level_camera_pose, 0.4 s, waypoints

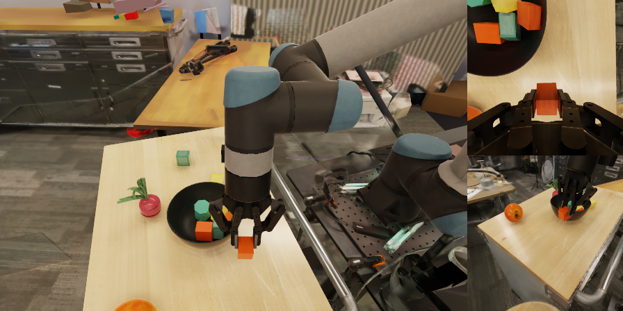R 22 440 276, -1 97 -24, 100 1 1, 26. Camera 547, 0 65 76, 100 0 0
R506610319499597476600501501026

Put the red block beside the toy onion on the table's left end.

R512625311503591459600497501000
